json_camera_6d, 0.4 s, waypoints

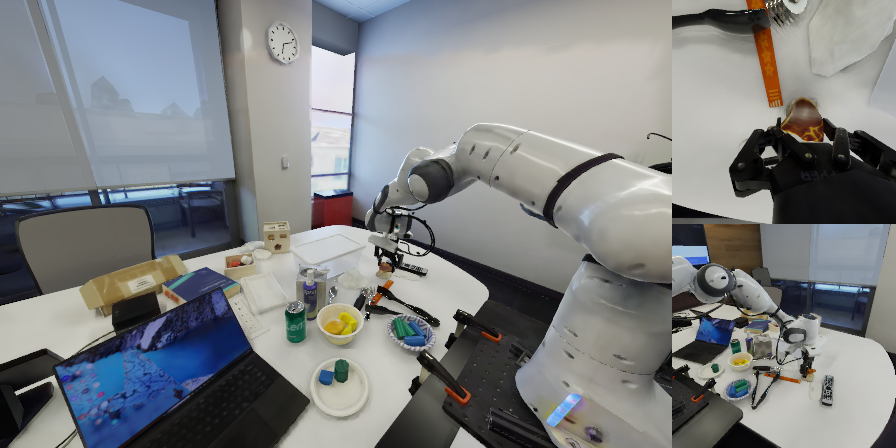R 239 211 1109, -7 93 35, -71 -29 64, 73. Camera 612, 3 -94 -34
{"arm": {"position": [0.239, 0.211, 1.109], "rotation": [-0.700, 0.205, -0.684, -0.711, -0.293, 0.640], "gripper": 0.073}}

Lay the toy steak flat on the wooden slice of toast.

{"arm": {"position": [0.244, 0.225, 1.116], "rotation": [-0.691, 0.217, -0.689, -0.721, -0.268, 0.638], "gripper": 0.033}}
